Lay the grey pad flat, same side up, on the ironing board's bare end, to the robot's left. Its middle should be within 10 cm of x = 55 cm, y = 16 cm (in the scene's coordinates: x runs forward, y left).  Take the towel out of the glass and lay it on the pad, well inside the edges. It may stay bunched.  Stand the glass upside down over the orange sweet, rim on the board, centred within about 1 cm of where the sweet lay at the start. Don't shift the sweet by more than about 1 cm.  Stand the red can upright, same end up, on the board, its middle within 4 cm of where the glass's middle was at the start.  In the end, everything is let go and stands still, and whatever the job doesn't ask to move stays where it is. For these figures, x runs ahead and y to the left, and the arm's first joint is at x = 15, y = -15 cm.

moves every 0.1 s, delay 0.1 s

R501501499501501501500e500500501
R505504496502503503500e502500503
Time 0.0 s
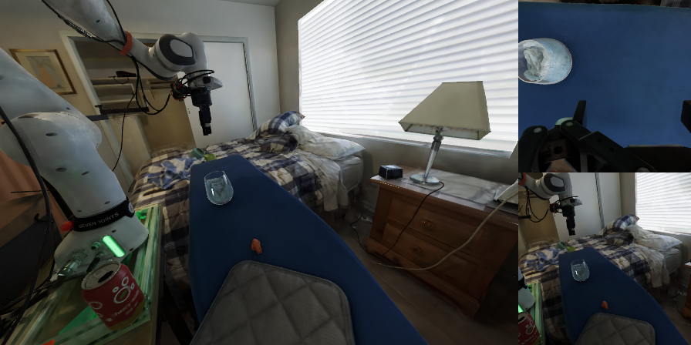C522 R445524417499598481458516589087e368423345

R511509492505506506500e504499505
R519515487510511510500e507499509
R528520483515515513500e512498512
R537523477519518514500e516497514
R545524470523522514500e520497515
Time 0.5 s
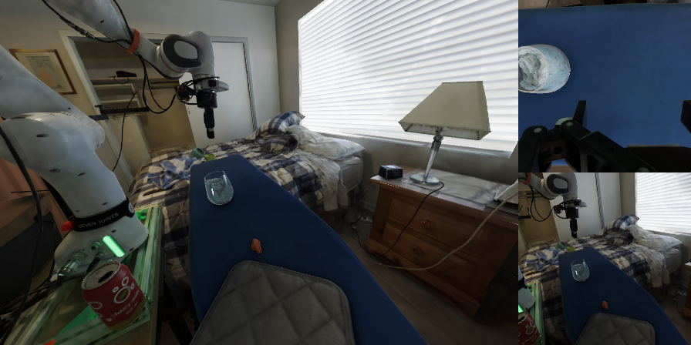C522 R450528413489599490467506594087e369423347

R553524463527526512500e524497514
R560523453529531508500e526497511
R567522440531535503500e529498508
R571521425530539499500e530498504
R571520408529543494500e531499500
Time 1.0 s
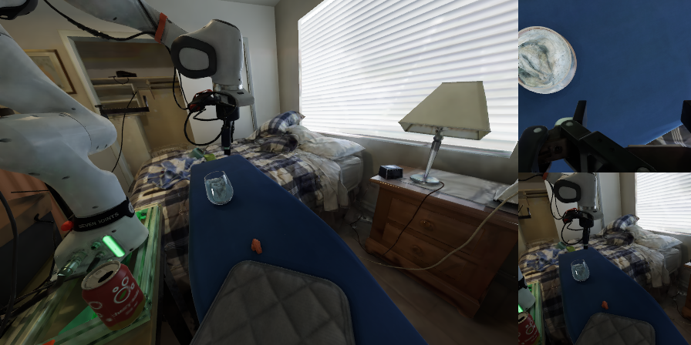C522 R471536395482594530505471595087e377422351

R566521390526546490500e531499495
R556521372522549486500e529500490
R536516406514534489500e520500491
R524517397510536489500e518501488
R513518387507539488500e516501486
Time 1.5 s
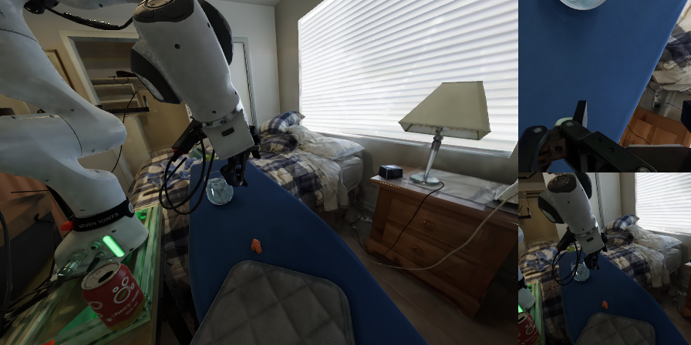C522 R491543354519580556547442567087e386422349

R500521364505546486500e514501482
R493517394503534490500e511501485
R478520391501535491500e510501482
R468522392499537493500e508502482
R454524386497541493500e506502480
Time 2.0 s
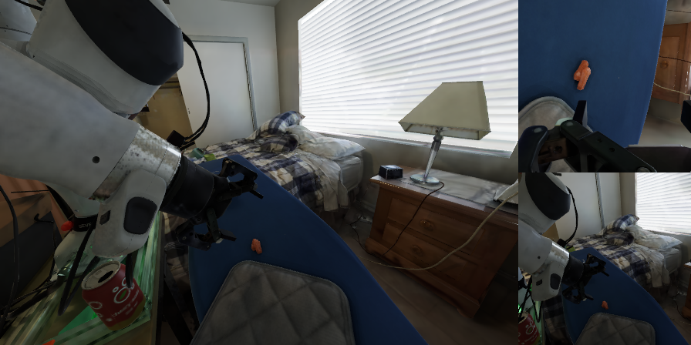C522 R489550311554573541564432536087e390423344

R440526390496540495500e504502479
R434525404496536497500e502502480
R439522424497530498500e501502482
R451517445497523499500e501502486
R467512465498516500500e501501490
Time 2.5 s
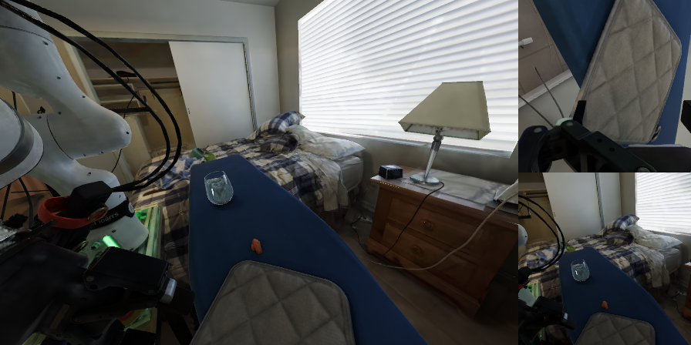C522 R467559275570571508571429506087e391423337

R482507481498509500500e501501494
R493503491499504500500
R498501495
R498501496
R498501496
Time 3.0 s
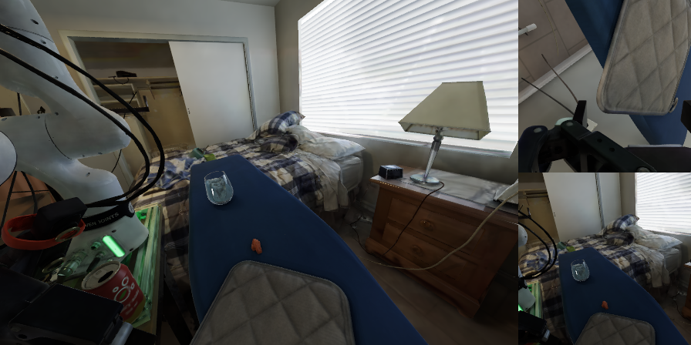C522 R461561269571571501571429500087e391423335

R498501496
R498501496
R499501497
R499501497
R499501498
hold
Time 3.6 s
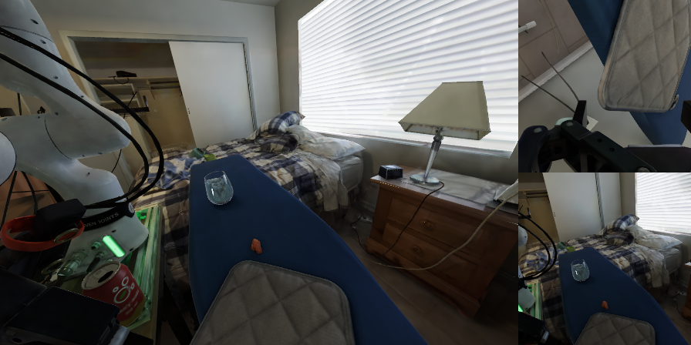C522 R461561268571571500571429500087e391423335

hold
hold
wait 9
R500501505500504499500
R499503509499509498500
R497505517499514497495
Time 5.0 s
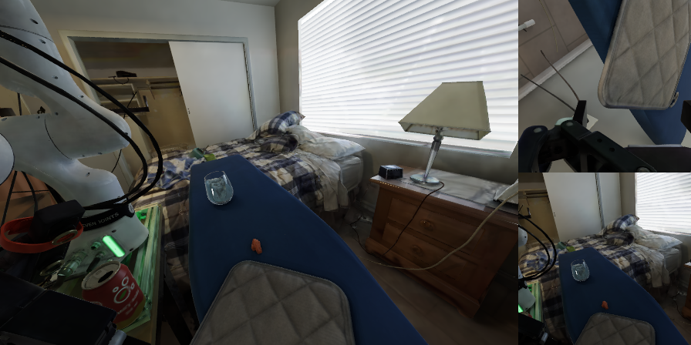C522 R461561267572570498570428498087e391423335

R494508526499518497495
R493507531499520497494
R491505533499520497500
R498506526499516497500
R505509517498511498500
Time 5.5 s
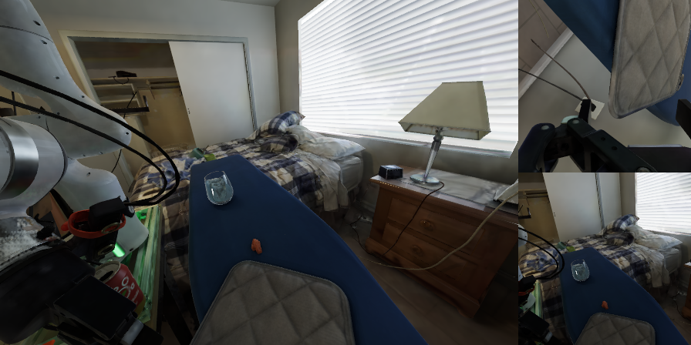C522 R461565273573565480563424481080e392423336

R513513508498506499500
R519518502
R522521498500500501493
R524523496501499501493
R524523496501499501492
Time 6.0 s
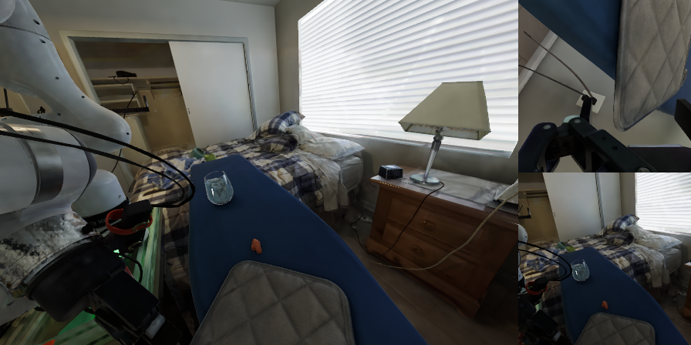C522 R465569274572564472560423478075e396424333

R522522497
R517516499
R511510501
R507504502501499500460
R505500504500499499460
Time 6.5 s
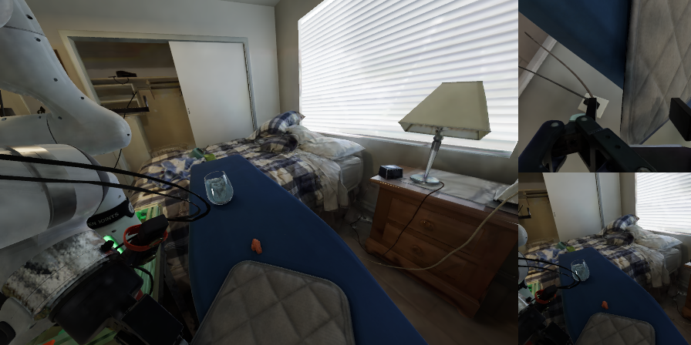C522 R470575272571565473561424477068e402428325

R504499504500499499460
R504498505500499499460
R503499505500499499460
R502499504500499500460
R501500503500499500468
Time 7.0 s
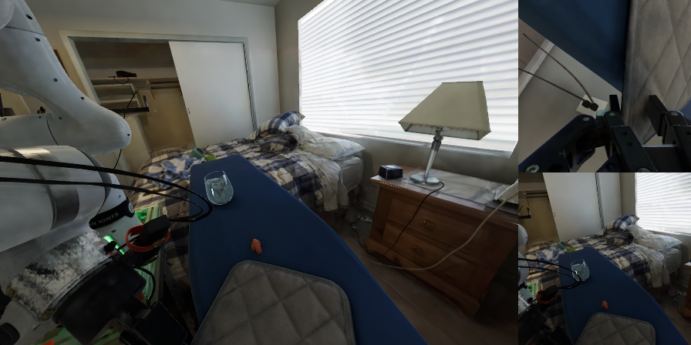C522 R471575272572564473560423478028e402428324

R499500503500500501476
R498501503500500501476
R498501503500500501476
R498501503
R497501502
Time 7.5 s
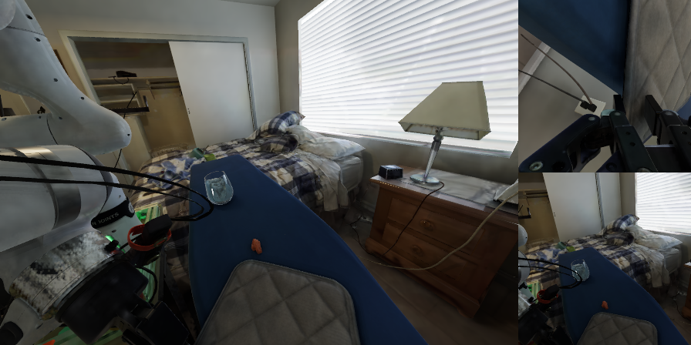C522 R472575273572564473560423478024e402428325

R497501502
R497501502
R498491504
R500482505
R501470507
R503461508
R505452510
R505447512501500499479
R506442515501499499481
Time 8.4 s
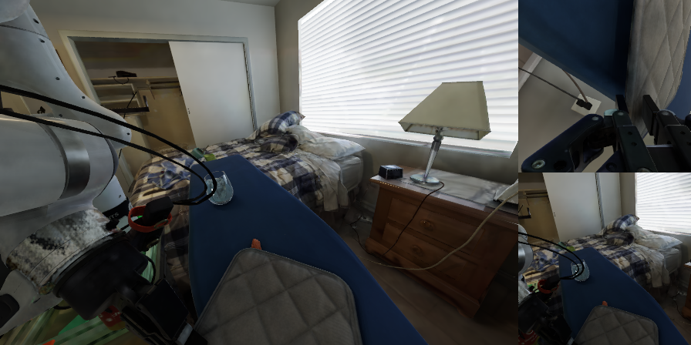C522 R473566275571565472561424479019e397425334

R505440518501499499483
R505437523501500498485
R505434527501500498487
R506432532501501498489
R506431534501501498491
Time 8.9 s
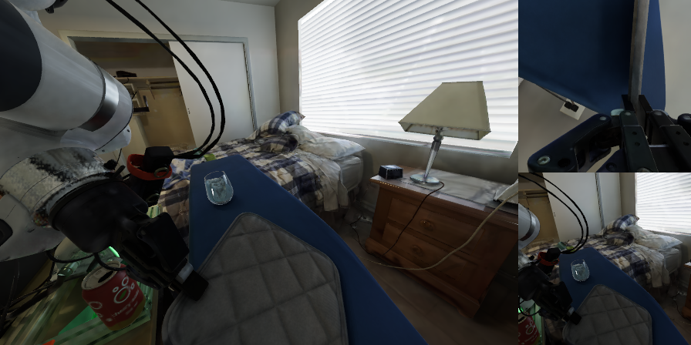C522 R476547282571566473562424479008e384422352

R506433535501501498493
R506436535501501497500
R506445528502501496500
R506454521502501495500e443511469
R505470512503501495497
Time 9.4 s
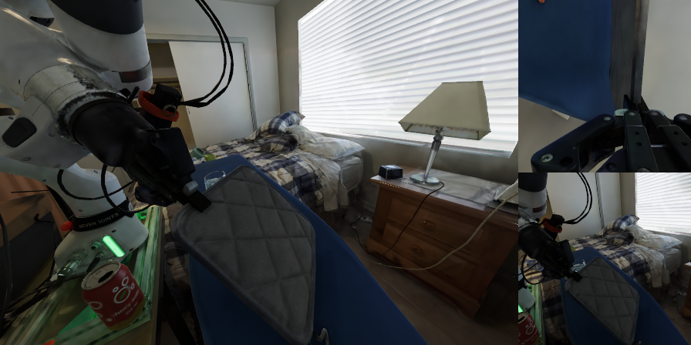C522 R479527294569567472564426481004e364425360

R504482505504501495497
R503490498503501496497
R503493495503502497497
R504493494502501497497
R504492494502501497497
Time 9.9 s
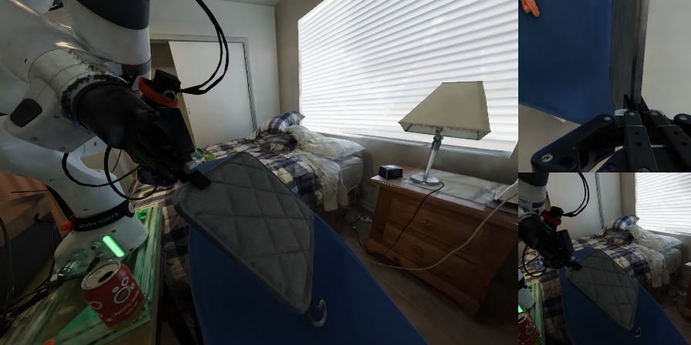C522 R479523298570566473563425480004e356427354

R504492495502501497497
R504494498502501497497
R504496501
R504498502e499500499
R502499501e500500498
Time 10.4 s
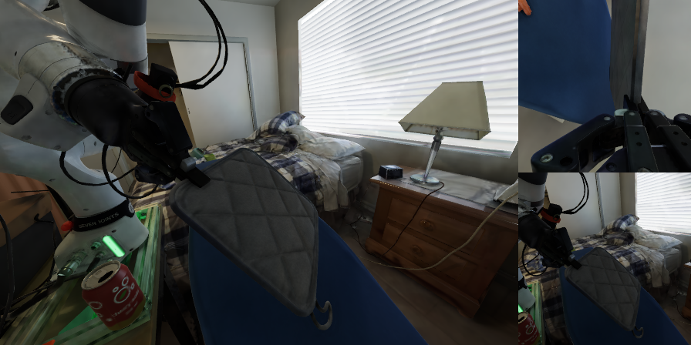C522 R479521296572564473561424478004e355427354

hold
R502499499
R502499499
R501500498
R501501499
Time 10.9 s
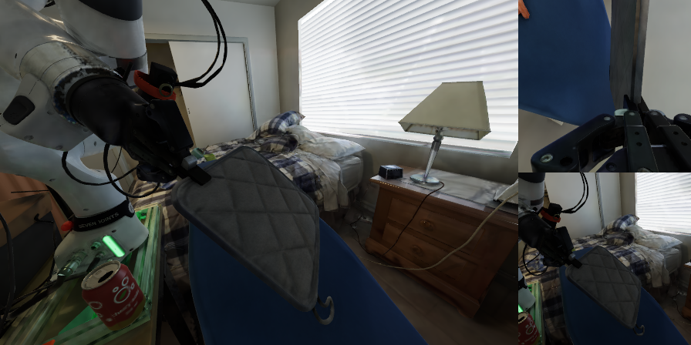C522 R480520297572564473560423478004e355427353

hold
hold
R500502499
R500502499
R500502499
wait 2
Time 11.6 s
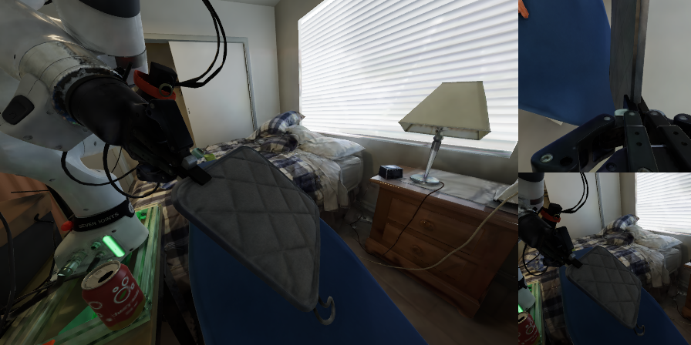C522 R480520296572564473560423478004e355427353

hold
hold
hold
hold
R504498503499498500497e500500495
R518494514497491500497e505498496
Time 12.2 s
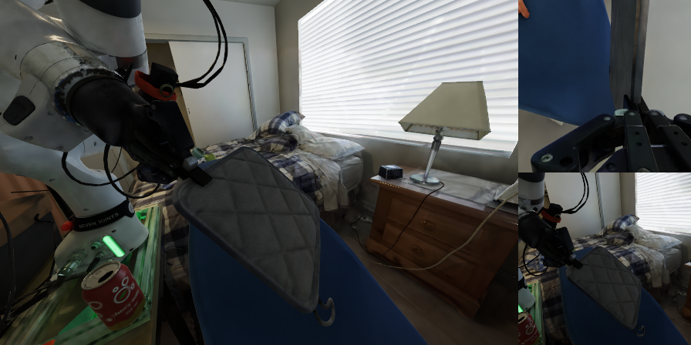C522 R480521296572564473560423478004e356427353

R539489533494481499497e512496496
R561486559492469498497e521493498
R577486590490458499497e531491500
R583490622488448500497e541489502
R560498597490460501497e534492502
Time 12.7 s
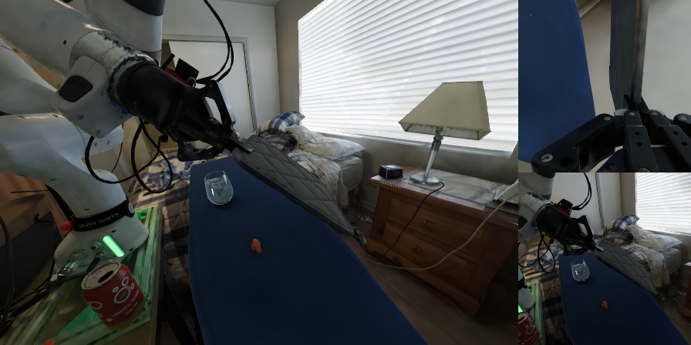C522 R497515313580559493560420504004e360426353

R552505619490455502497e539492502
R541512646490445503497e543493503
R529511618493456503497e534495503
R513518644493449504497e539496505
R490525665493440505497e543497506
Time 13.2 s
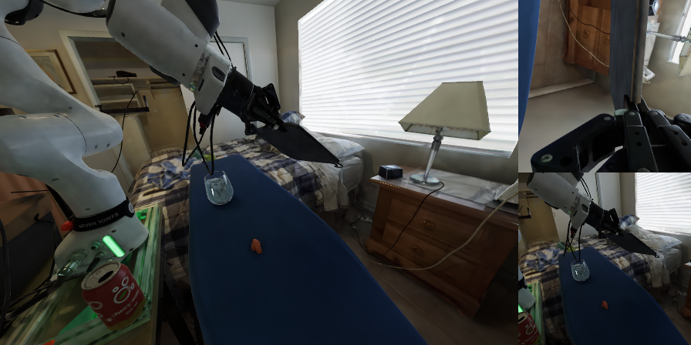C522 R516515359571561534545423545004e372423354

R486521632495452505497e534498505
R463525644495446506497e538500506
R437528649497440508497e541501507
R444522614497452507497e532501505
R425523614498450508497e535503506
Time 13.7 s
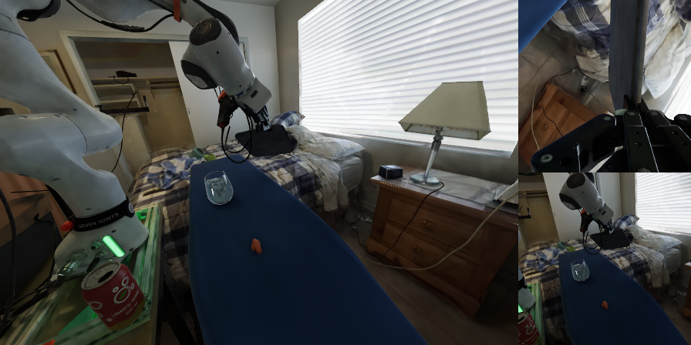C522 R506522413531566568508427568004e384423356

R407520607499446509497e536504507
R424516579499458507497e528504506
R415513572499457508497e528505507
R410510560499457508497e527505506
R405507552499456509497e527506507
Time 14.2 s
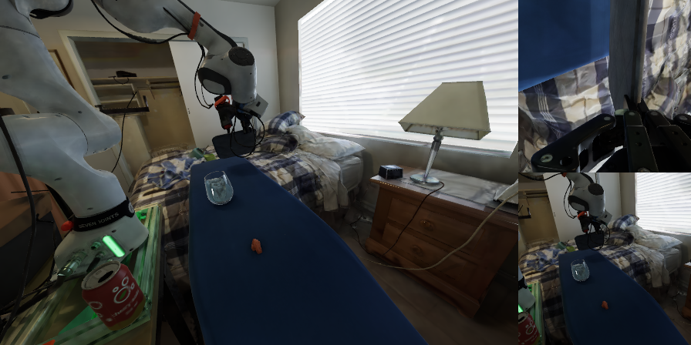C522 R478527448484567573476426563004e394424358

R415505541499462508497e523505506
R437504526499472506497e518504505
R462503512498483504497e512503503
R478503503498490502497
R486503498497494502497
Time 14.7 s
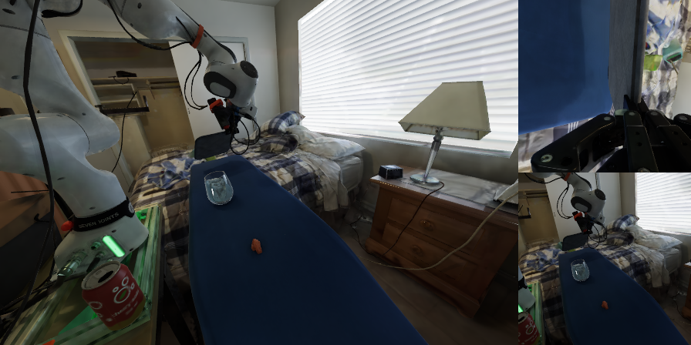C522 R456527461455563563460423549004e401425360

R487503497497495502497
R487503497496495502497
R486503497496496501497
R489502498497497501497
R492501499497499501497
